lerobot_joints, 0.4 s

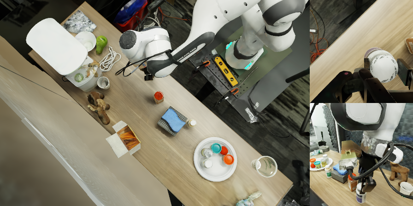R joints 0 11 -24 -121 8 119 6, 471 -188 138, -18 15 -97, 58 82 2, 39. Camera 677 96 1165, -12 -15 -98, -78 62 0
{"j1.pos": -0.3, "j2.pos": 11.1, "j3.pos": -23.7, "j4.pos": -121.4, "j5.pos": 8.4, "j6.pos": 118.9, "j7.pos": 5.9, "grip.pos": 47}

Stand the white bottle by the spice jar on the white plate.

{"j1.pos": 3.7, "j2.pos": -0.2, "j3.pos": -21.7, "j4.pos": -122.2, "j5.pos": 3.3, "j6.pos": 110.9, "j7.pos": 16.9, "grip.pos": 0}
